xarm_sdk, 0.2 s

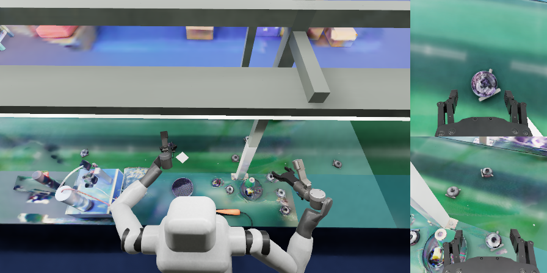R 369 -436 218, 76 32 -57, 37 -93 -3, 72. L 594 215 61, 72 14 -68, 18 -98 0, 71. Camera -88 -41 1282, 53 1 -85, 2 -100 0
right.set_servo_cartesian([368.7, -436.4, 217.6, -176.9, -55.5, 19.0])
right.set_gripper_position(850)
left.set_servo_cartesian([594.0, 215.1, 60.9, -179.7, -47.5, 10.1])
left.set_gripper_position(838)

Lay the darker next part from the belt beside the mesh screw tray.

left.set_servo_cartesian([599.3, 210.4, 59.7, -179.9, -47.9, 13.4])
left.set_gripper_position(850)
